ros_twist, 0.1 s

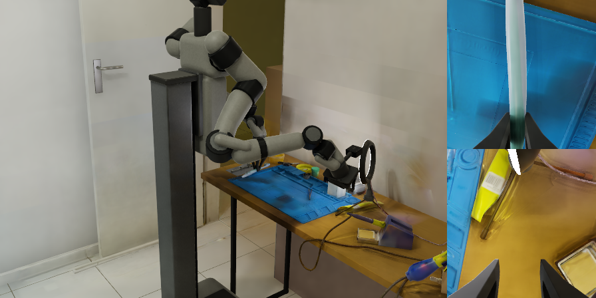R 291 -452 145, 59 4 -80, 7 -100 0, 30. L 305 13 61, -18 -10 -98, -20 98 -7, 10. Base. Camera -984 -1381 837, 59 73 -34, 78 -62 0

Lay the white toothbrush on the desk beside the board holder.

right_twist: {linear: {x: 0.000, y: 0.000, z: 0.000}, angular: {x: 0.00, y: 0.00, z: 0.00}}
right_gripper: {position: 0.030}
left_twist: {linear: {x: -0.006, y: 0.124, z: -0.012}, angular: {x: 0.12, y: 0.04, z: -0.05}}
left_gripper: {position: 0.002}
cmd_vel: {linear: {x: 0.000, y: 0.000}, angular: {z: 0.00}}
